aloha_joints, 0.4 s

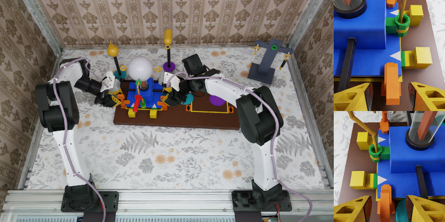R joints 29 119 87 -23 -40 -44, 390 34 104, 7 77 -64, 100 -8 1, 35. L joints 7 127 98 -72 48 103, 398 226 78, -5 -76 -65, -100 3 4, 37. Camera -171 2 959, 50 3 -87, 0 -100 -3
[0.126, 2.220, 1.704, -1.251, 0.846, 1.799, 0.40, 0.515, 2.079, 1.527, -0.406, -0.692, -0.765, 0.38]

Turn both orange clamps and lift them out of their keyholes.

[0.109, 2.174, 1.661, -1.204, 0.853, 1.775, 0.38, 0.524, 2.087, 1.506, -0.380, -0.671, -0.743, 0.39]
